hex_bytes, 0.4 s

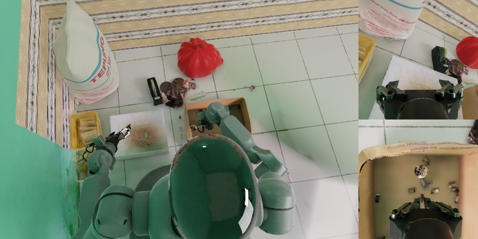R 175 1465 440, -6 99 8, -12 -9 99, 9. L -273 1305 373, 13 72 68, 86 -42 28, 97. Camera 1509, 1 95 31, 100 -2 0

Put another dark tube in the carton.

7E57F38A38267E580EFFF800800800800800800000
